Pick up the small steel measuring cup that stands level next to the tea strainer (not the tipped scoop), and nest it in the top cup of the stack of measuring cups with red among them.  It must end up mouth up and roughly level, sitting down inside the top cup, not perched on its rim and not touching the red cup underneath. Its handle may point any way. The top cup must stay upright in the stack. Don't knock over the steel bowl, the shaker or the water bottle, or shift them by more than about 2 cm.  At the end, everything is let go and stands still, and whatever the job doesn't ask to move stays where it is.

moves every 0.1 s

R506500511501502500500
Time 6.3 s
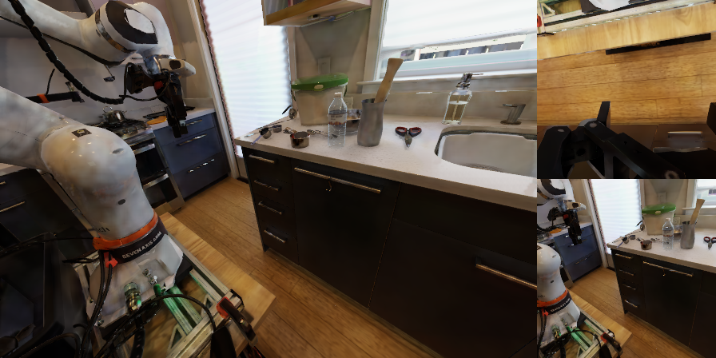C532 R426545394506595468437528573084e379457306

R512500522502503500500
R523500542504506500500
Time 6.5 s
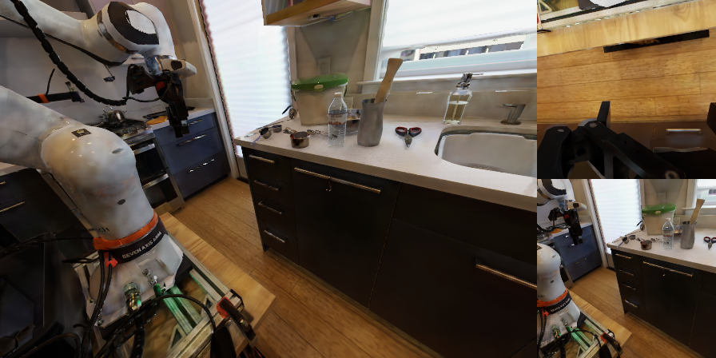C532 R427545397506595470438527574084e380456308

R533500557505509500500
R543500574505512500500
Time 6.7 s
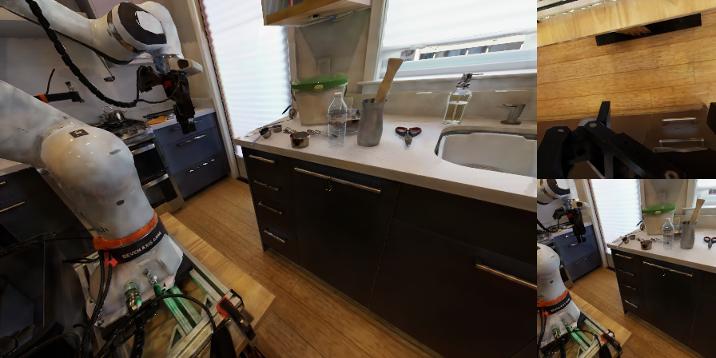C532 R432545404505596474441524577084e382454314

R549502584505514500500
R551504592505514500500
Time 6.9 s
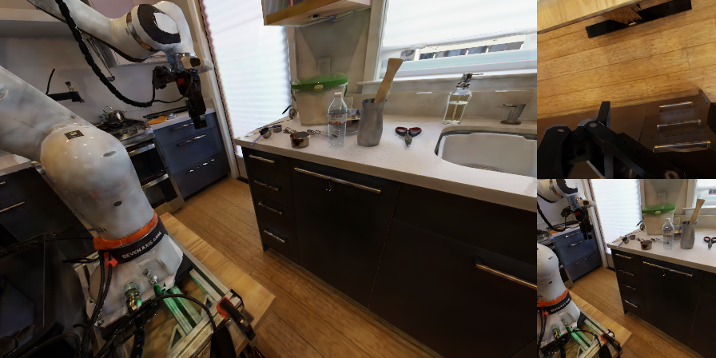C532 R438545415505597478446521582084e388450323

R552506595505514501500
R552507597506514501500
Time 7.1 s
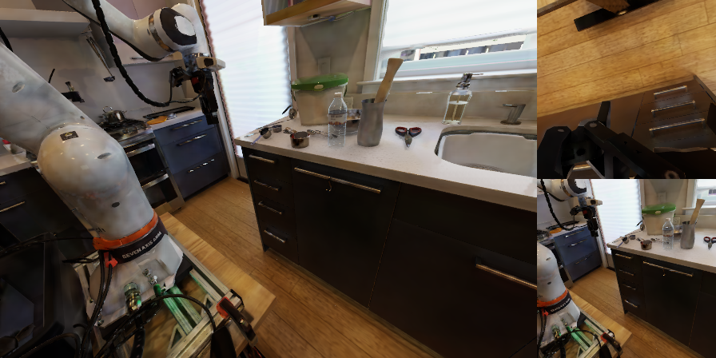C532 R446546428503598481452518586084e397448334

R552507597506514501500
R552508597507515501500
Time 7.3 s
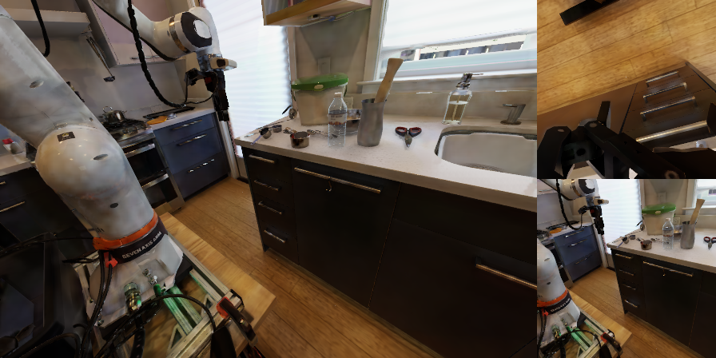C532 R453547441502599485458515589084e407448344

R552509597507515501500
R552510597507515501500
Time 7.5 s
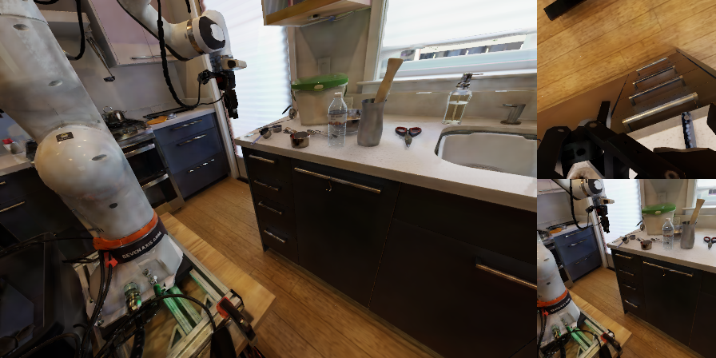C532 R460549454501599489464511593084e417450353

R552511598507515501500
R551513596508514501500
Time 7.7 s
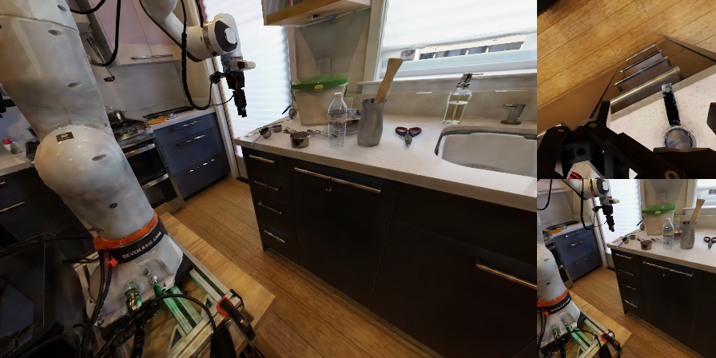C532 R466550463501600491469508595084e425453360

R550515595508514501500
R545516587506512500500
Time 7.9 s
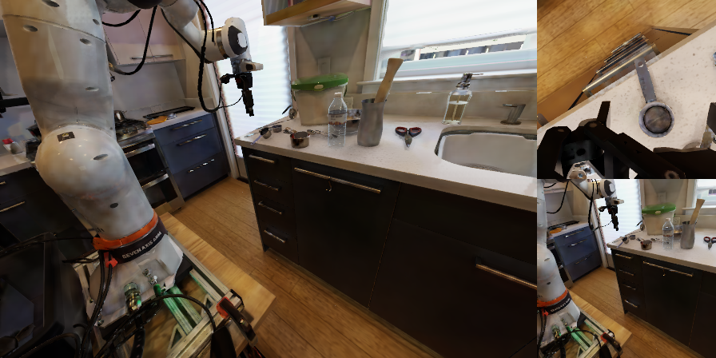C532 R475553479500600497476503597084e435461370

R542516579505510500500
R535514566502507500500
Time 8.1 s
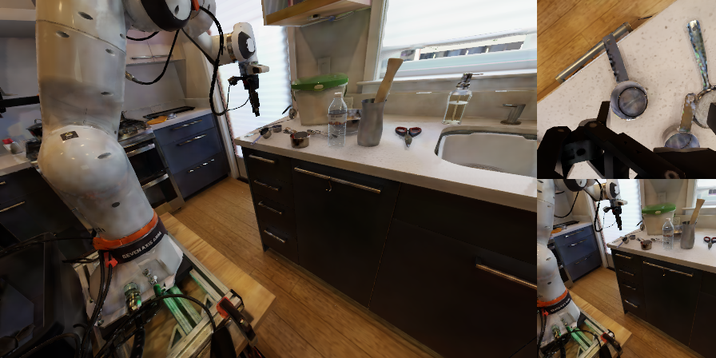C532 R479555488500600500480500598084e440466376

R530511554500505500500
R524507539499503500500
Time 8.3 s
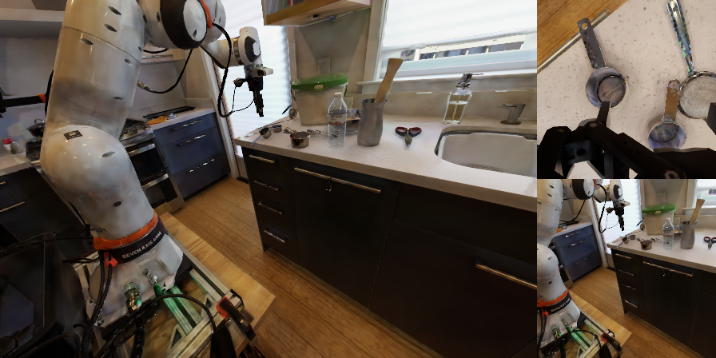C532 R483558496499600501482499598084e443473382

R519504529
R513500518
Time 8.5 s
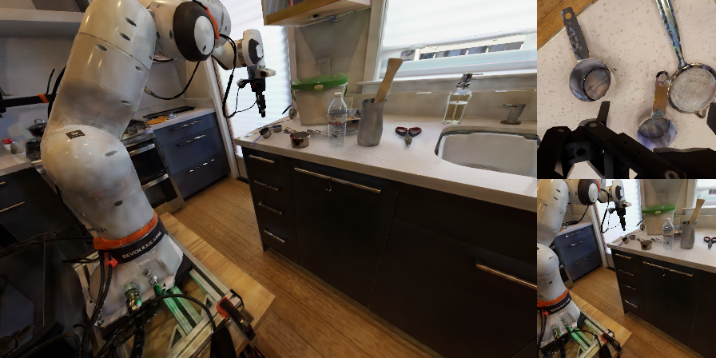C532 R486560501499600502483498598084e445480387

R509497510
R507495504
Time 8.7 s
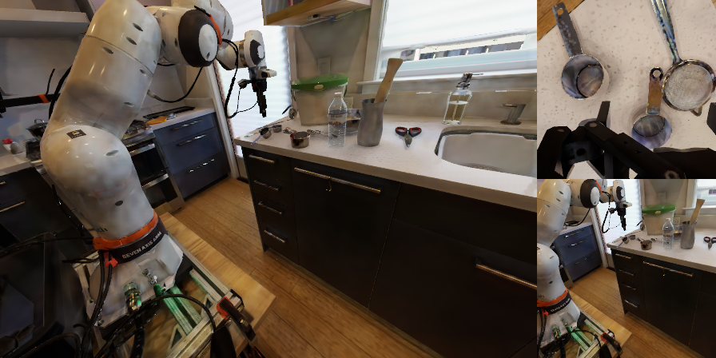C532 R486560503498600502483498598084e446482389

R506494501498501498500
R505495499498501498500
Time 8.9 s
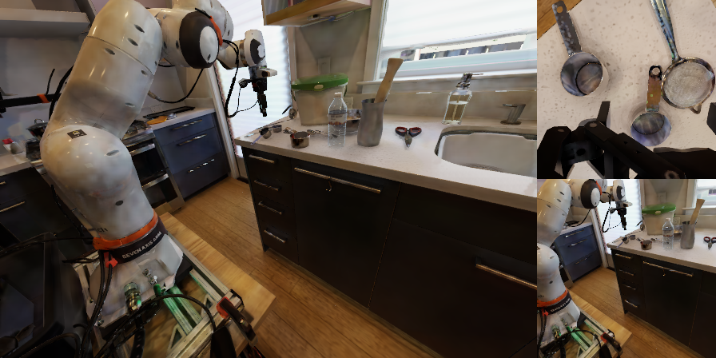C532 R487559503499600501483498599084e446483390

R503496499
R502499500
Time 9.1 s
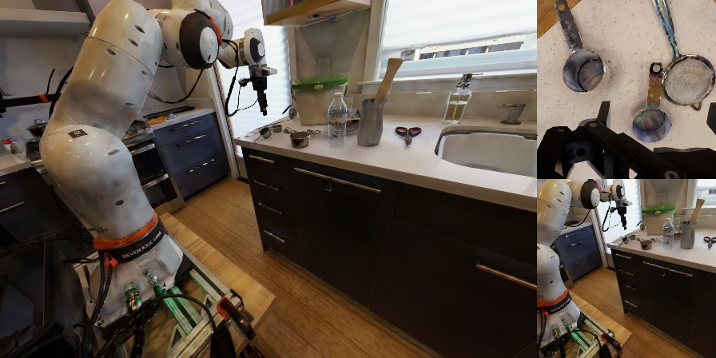C532 R487558503500600501483499599084e445483390

hold
hold
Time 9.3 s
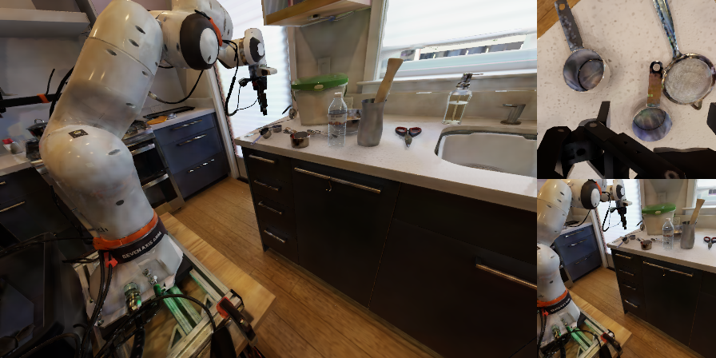C532 R488558503500600500483500599084e445483390

hold
hold
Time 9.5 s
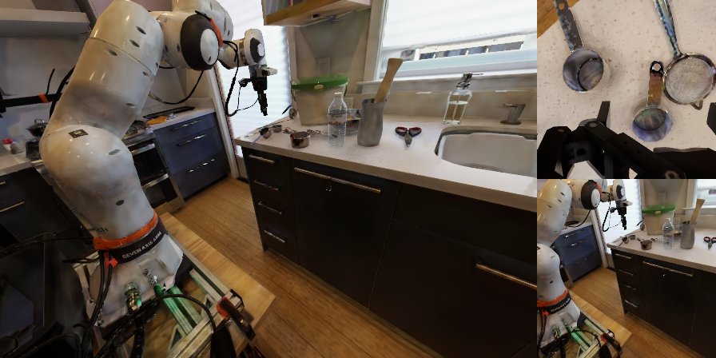C532 R488559503500600500484500599084e445484391

hold
hold
hold
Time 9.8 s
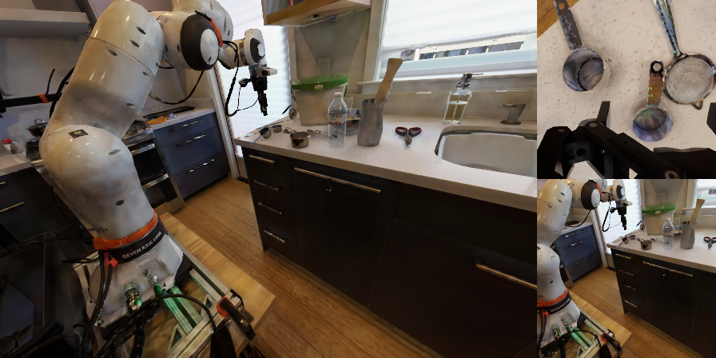C532 R488559503500600500484500599084e445484391

R499503500500500500460
R499507502500500500460
